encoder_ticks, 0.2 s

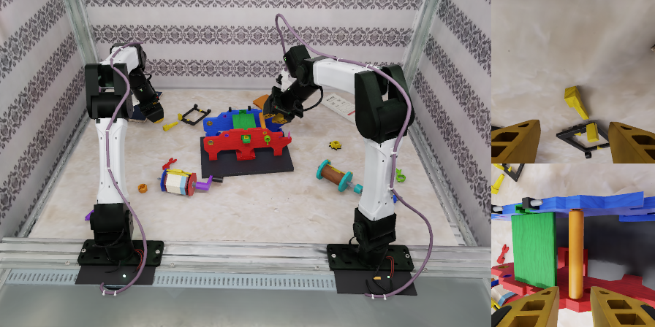R joints 24 103 84 -42 -22 28, 379 -67 144, 25 52 -82, 11 -85 -51, 21. L joints 4 136 123 -71 15 -112, 486 299 66, 12 -24 -96, 90 44 0, 47. Camera -534 -14 820, 73 2 -69, 2 -100 0
2323,3225,3007,1570,1796,2361,21,2096,3591,3444,1241,2222,775,47

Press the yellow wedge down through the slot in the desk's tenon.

2323,3225,3007,1570,1796,2361,20,2095,3597,3450,1242,2223,773,48
